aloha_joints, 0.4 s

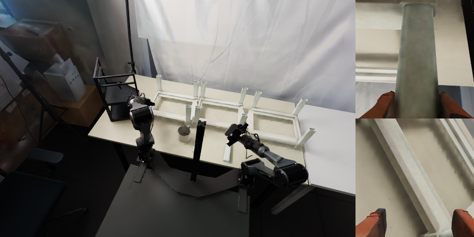R joints 31 49 -9 32 -2 -73, 218 -179 139, 74 39 -55, 67 -49 56, 58. L joints 40 73 -35 -53 35 -104, 289 395 165, 70 -1 -71, 0 100 -1, 35. Camera -542 -38 1048, 64 17 -75, 25 -97 0
[0.700, 1.267, -0.619, -0.933, 0.603, -1.817, 0.35, 0.542, 0.857, -0.155, 0.561, -0.038, -1.266, 0.58]

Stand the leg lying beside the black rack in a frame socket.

[0.707, 1.294, -0.583, -0.882, 0.630, -1.823, 0.00, 0.635, 0.869, -0.244, -0.086, 0.255, -1.123, 0.59]
